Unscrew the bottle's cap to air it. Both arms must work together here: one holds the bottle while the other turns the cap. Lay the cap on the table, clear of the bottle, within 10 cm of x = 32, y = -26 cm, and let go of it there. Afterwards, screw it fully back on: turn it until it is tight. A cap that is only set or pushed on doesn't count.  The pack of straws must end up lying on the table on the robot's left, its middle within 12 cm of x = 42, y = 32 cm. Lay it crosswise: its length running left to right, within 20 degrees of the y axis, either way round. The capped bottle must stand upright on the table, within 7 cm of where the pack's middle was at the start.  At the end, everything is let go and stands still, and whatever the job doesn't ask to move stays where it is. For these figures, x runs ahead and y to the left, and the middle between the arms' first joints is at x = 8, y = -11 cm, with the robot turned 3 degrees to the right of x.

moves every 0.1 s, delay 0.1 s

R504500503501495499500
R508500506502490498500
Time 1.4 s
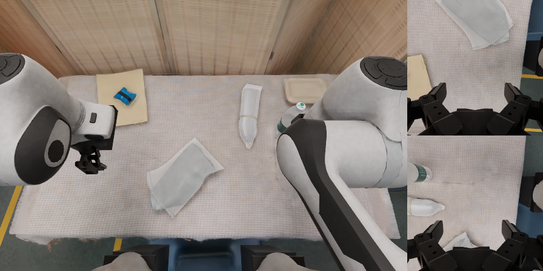C567 R561647294499600499501499400085e562560177 L435644296500600501501501400085e437560177

R514500511503483496500
R520500514504478494500
R524501516504474493500
R524502518504473493500
R523503518504472493500
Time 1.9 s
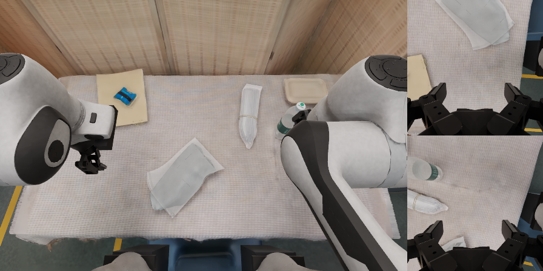C567 R567646298504600505525504403085e563560177 L435644296500600501501501400085e437560177

R522504519504472493500
R522505519504471493500
R522505518503471493500
R522506518503471493500
R522506518503472493500
